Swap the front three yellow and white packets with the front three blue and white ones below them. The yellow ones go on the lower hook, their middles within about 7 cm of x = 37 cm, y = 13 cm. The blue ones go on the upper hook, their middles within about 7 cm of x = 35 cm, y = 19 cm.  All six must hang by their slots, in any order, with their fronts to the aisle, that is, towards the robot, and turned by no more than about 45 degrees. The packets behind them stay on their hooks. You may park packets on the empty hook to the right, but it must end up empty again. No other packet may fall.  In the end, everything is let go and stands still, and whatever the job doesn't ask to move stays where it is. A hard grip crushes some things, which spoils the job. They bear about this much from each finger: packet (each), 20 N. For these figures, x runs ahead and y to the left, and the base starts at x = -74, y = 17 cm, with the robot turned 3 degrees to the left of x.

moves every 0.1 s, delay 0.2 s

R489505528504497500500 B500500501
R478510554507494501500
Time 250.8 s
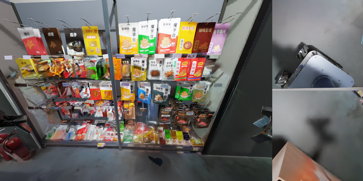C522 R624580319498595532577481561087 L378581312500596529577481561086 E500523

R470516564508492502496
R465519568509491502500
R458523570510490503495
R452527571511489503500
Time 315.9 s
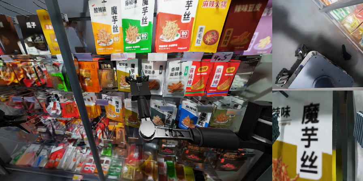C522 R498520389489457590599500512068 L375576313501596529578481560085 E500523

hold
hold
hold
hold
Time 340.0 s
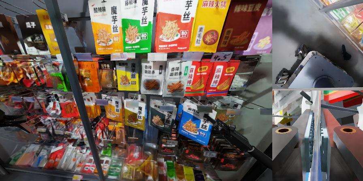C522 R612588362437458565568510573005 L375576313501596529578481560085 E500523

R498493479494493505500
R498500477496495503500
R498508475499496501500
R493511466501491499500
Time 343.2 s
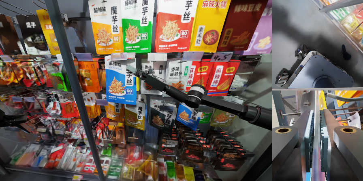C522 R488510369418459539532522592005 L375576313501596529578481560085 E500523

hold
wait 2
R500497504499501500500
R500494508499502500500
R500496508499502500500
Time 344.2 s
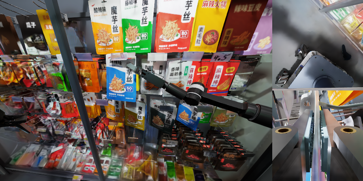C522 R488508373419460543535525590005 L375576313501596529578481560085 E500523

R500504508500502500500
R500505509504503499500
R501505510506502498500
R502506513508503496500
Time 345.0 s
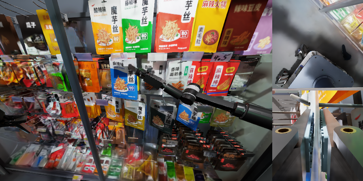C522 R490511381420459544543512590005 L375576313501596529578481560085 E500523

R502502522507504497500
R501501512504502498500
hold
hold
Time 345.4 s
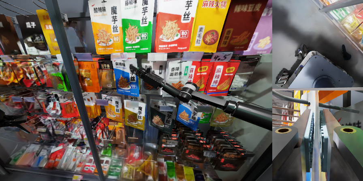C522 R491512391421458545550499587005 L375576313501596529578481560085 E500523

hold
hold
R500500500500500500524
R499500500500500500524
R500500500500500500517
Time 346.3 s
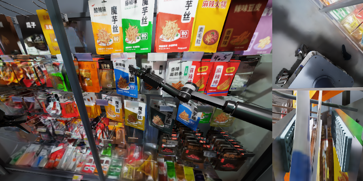C522 R491513392421458545550498587028 L375576313501596529578481560085 E500523

R509505494
R519510489
R529515485
R535519481
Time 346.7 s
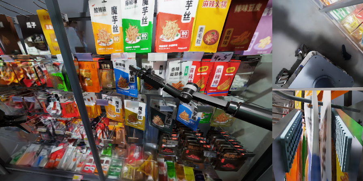C522 R493513389421458544549498587028 L375576313501596529578481560085 E500523

R532520469500498500500
R527519457499496500500
R530524455499496500500
R534528457499497501500
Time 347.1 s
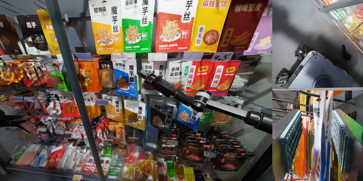C522 R505521377420458542547498588028 L375576313501596529578481560085 E500523

R546543463499498500505
R556557467500499500505
R562563473500500500508
R565564479499500500506
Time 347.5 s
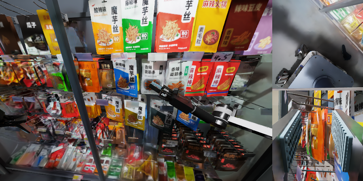C522 R522536358418457538542499591029 L375576313501596529578481560085 E500523

R567563486499503499506
R567560489499505499500
R568558491499508500506
R570557492499510500505
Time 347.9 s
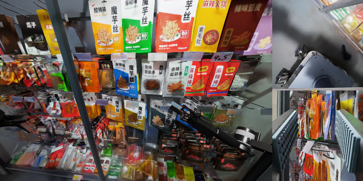C522 R550562350419457539544499590036 L375576313501596529578481560085 E500523

R574552493499511500507
R577547493499513500506
R582543493499517500509
R586540494499520500507
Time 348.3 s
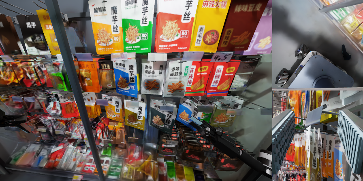C522 R581585346426457552557499582041 L375576313501596529578481560085 E500523

R570524503499517501506
R554509512499513500500
R541502534500509500500
R532501555500507500500
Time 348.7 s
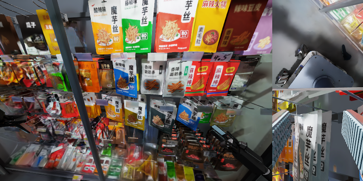C522 R614598347442458570577500564048 L375576313501596529578481560085 E500523

R515499535501504500500
R502498508
hold
hold
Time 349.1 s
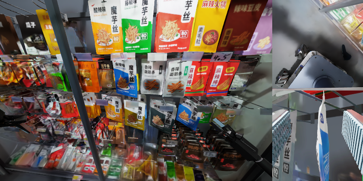C522 R625598362448458574582500557049 L375576313501596529578481560085 E500523

hold
hold
hold
hold
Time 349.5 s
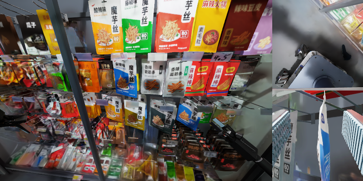C522 R625598361448457574582500557049 L375576313501596529578481560085 E500523

hold
hold
hold
hold
hold
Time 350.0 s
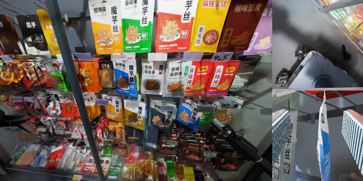C522 R625598361448457574582500557049 L375576313501596529578481560085 E500523

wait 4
R490494521500497500491
R480488542500495500491
R479485538500497500489
R481486527
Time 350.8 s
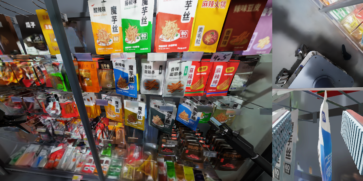C522 R622597367446458573580500560042 L375576313501596529578481560085 E500523

R484487520501500500495
R486489517
R489491515500500500493
R490492513
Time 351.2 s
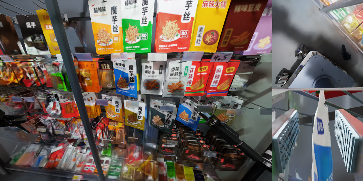C522 R615592379445458572579500561033 L375576313501596529578481560085 E500523

R494495507500500500477
R498498501500500500480
R500500500500500500491
hold
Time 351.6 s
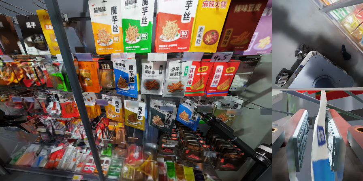C522 R612589383445458572579500561016 L375576313501596529578481560085 E500523

hold
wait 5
R500498492499497501500
R500496485499494502500
R501496474498490502500
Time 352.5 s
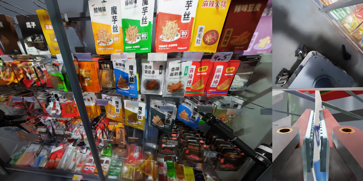C522 R611589383444458572579501562004 L375576313501596529578481560085 E500523

R501497464497486503500
R500498462497488503500
R499498464496490503500
R498496471497495503500
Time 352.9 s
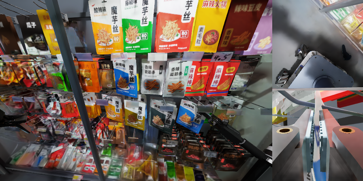C522 R611587370435457563567507574004 L375576313501596529578481560085 E500523

R498493477498499502500
R498493479496500502500
R498492479495500503500
R499502476497498503500
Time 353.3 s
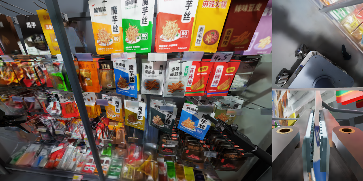C522 R610585358432458560562513578004 L375576313501596529578481560085 E500523

R500511474499496501500
R494511464500490499500
R489507455502486498500
R470497473502484499500
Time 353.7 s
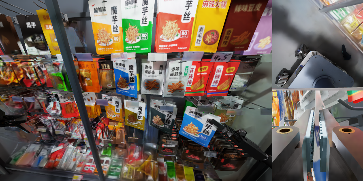C522 R609586349432458560558518579004 L375576313501596529578481560085 E500523

R453488494501482500500
R435479503501484500500
R421474508500488500500
R417469509500493500500
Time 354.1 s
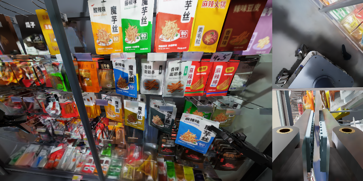C522 R593585338418458539536516592004 L375576313501596529578481560085 E500523

R418465510
R418460512499499501500
R417455512498498501500
R421453513
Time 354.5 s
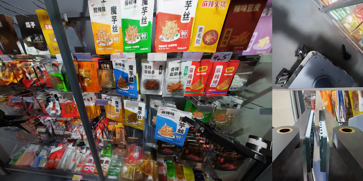C522 R562574341414459532527516595004 L375576313501596529578481560085 E500523

R426452513500498501500
R434451513499498501500
R439448511499498500500
R444445511499498500500
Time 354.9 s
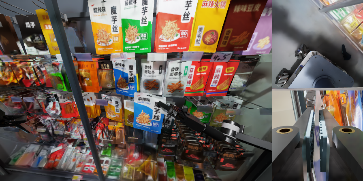C522 R525552349414459531525519595004 L375576313501596529578481560085 E500523

R448444512499497501500
R454451513
R459458513499498500500
R467472518
